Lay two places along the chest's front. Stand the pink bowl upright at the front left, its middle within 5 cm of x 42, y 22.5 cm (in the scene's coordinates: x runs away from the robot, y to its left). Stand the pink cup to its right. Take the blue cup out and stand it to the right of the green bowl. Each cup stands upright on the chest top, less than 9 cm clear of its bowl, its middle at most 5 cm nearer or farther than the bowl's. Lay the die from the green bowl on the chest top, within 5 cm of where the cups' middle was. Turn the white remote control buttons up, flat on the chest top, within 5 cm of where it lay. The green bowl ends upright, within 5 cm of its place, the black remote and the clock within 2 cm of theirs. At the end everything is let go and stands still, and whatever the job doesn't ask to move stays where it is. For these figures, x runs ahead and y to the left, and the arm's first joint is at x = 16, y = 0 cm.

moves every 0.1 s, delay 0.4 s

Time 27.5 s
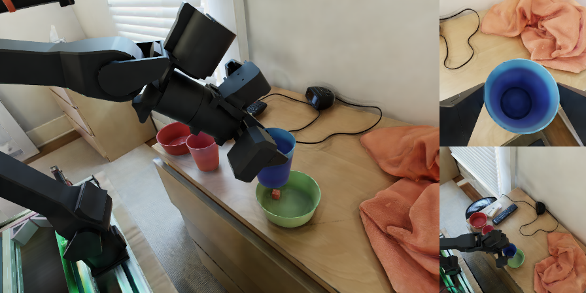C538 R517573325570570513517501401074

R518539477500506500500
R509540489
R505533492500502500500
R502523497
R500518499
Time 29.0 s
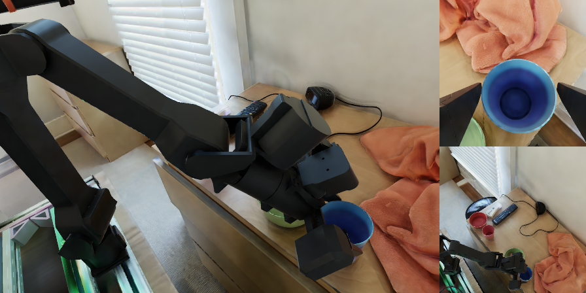C538 R535594304571570496494501400085

R482482526516506514485
R475494541524513524470
R470501550527517531480
R468511551523519534471
R468520549518520534492
R475522537511516527489
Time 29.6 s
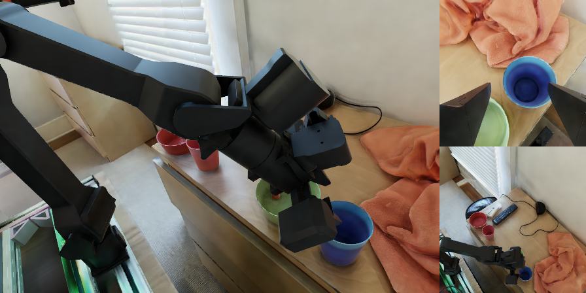C538 R529586311561580502486513402062

R482517526506511519500
R492509512502505509500
R497502504501502503500
hold
hold
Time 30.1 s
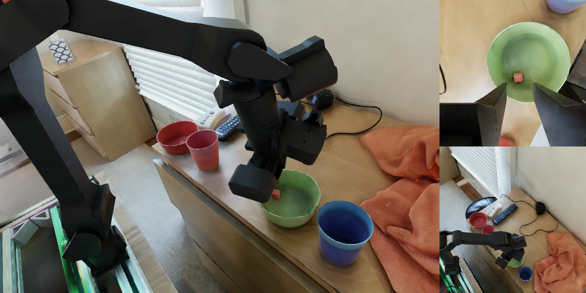C538 R513593334514597518445523419025

hold
hold
R501515502500501499500
R502530505500503499500
R502537506
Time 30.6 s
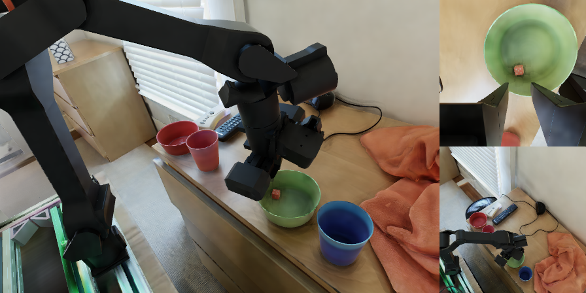C538 R512594334512598518443521421025

R504536506
R504528504
R503521503
R501509502500500500495
R500503500500500500495
R499500499500500500490
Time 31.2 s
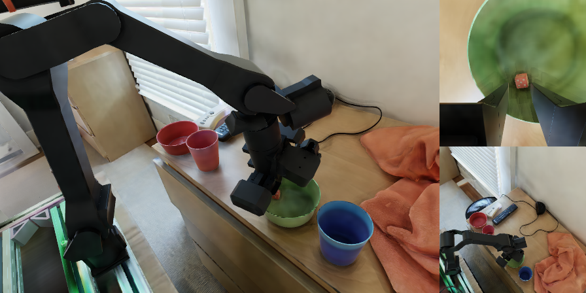C538 R513610337513597518442522422025

R499500500500500500491
R500500500500500500495
R501500500500500500494
R500500500500500500495
R500499500500500500495
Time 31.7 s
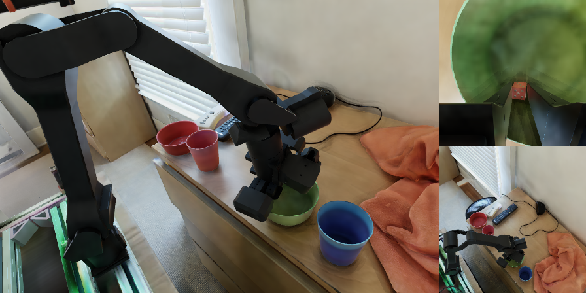C538 R513612338513598518442522422015

R500500500500500500495
R500500500500500500495
R500500500500500500495
R498486498500500500505
R495471495
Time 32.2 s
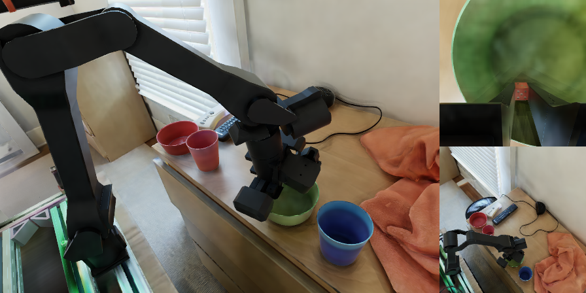C538 R513612338513598518442522422011

R496459498500498498500
R494457501499495498500
R500466524498484494500
R503477544498474491500
R505484559498468487500
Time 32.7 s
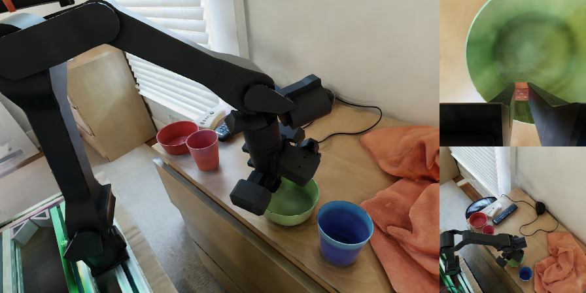C538 R512604336513598518442522422011

R506486562498467486500
R507489564498468486500
R507491564498469486500
R506496565499471486500
R506499565499472486500
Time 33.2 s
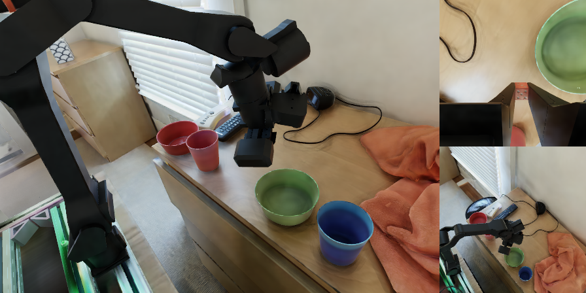C538 R513590358520595523484526405011

R507500565499473486500
R507500566499474485500
R507501566499476485500
R507502565500477485500
R507503565500479486500
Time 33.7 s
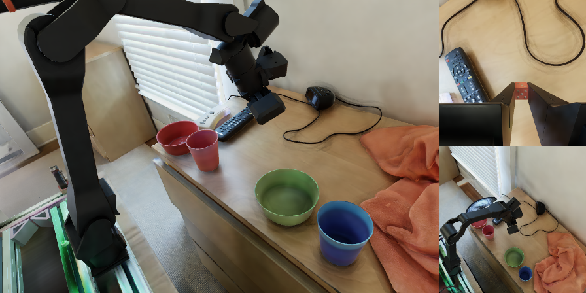C538 R516589391527590534539522410011

R507506564500481487500
R507514562500485489500
R507520560500487491500
R507526550500491494500
R508527540500494496500
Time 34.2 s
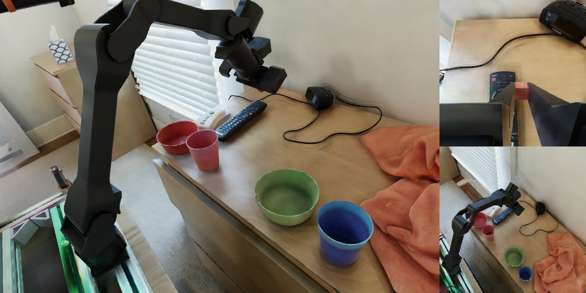C538 R518591421532583545571510431011

R509527525
R509526516
R506520509
R504515506
R502506503501500500525
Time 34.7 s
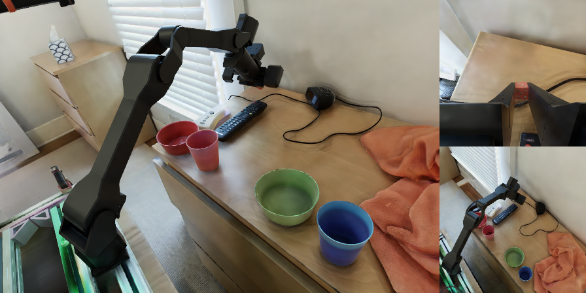C538 R521605447533579551583501444011

R502501501501500500525
R501499500500500500516
hold
hold
hold
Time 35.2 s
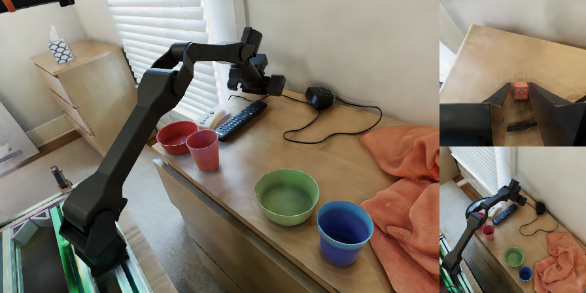C538 R523611449533579551583501444028

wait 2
R494486493
R489474485
R481463475500500500516
R478456468500500500516
R473456462500500500531
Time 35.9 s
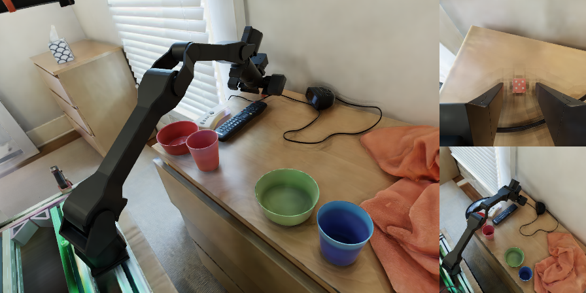C538 R523610449533580551583501444036

R472456460500500500521
R477467467500500500523
R483475476500500500508
R491488488499500500506
R497496496
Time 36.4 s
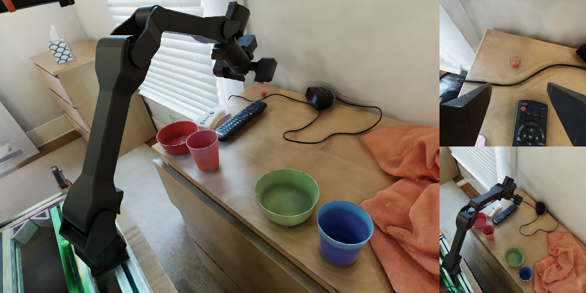C538 R513590435533579551583501444070

hold
hold
hold
hold
hold
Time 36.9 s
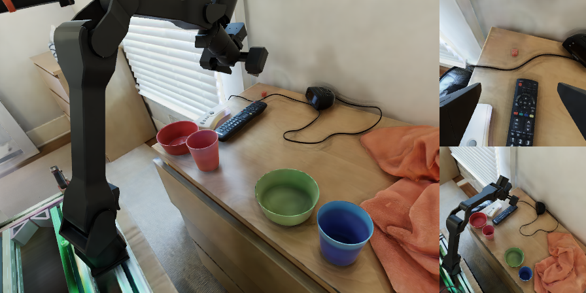C538 R508581427533579551583501444086

hold
hold
hold
hold
hold
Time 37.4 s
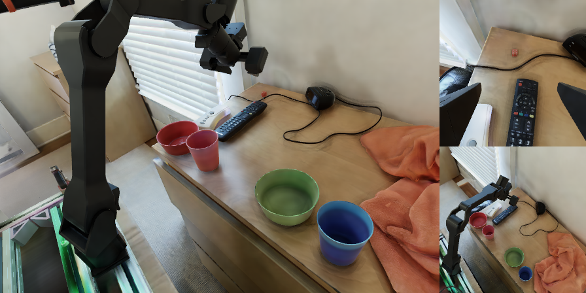C538 R508581427533579551583501444086

hold
hold
hold
hold
hold
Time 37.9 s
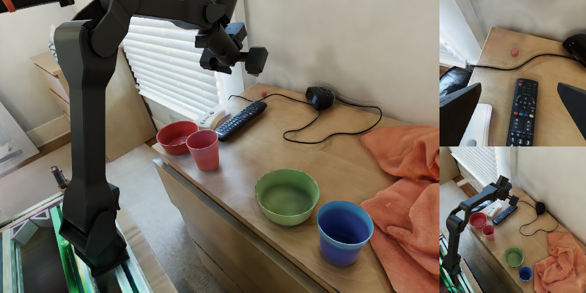C538 R508581427533579551583501444086

done
